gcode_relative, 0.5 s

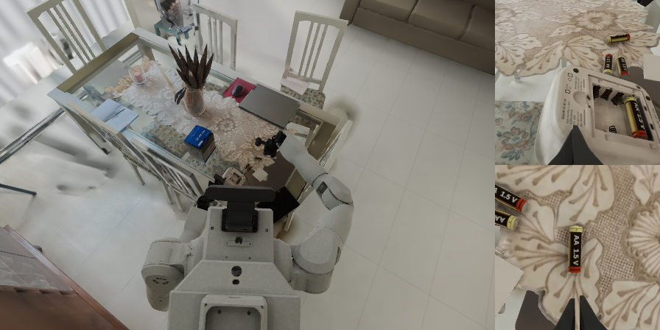R 697 -119 86, 9 37 -92, 98 -18 2, 3. L 516 113 79, 84 -43 -34, -46 -89 0, 0. Camera -101 -11 1387, 48 0 -88, 3 -100 2

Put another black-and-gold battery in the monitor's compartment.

T1 G91 G1 X-1.2 Y3.7 Z4.2 A0.5 B0.2 C0.5 S18.4
T2 G91 G1 X0.4 Y0.4 Z0.0
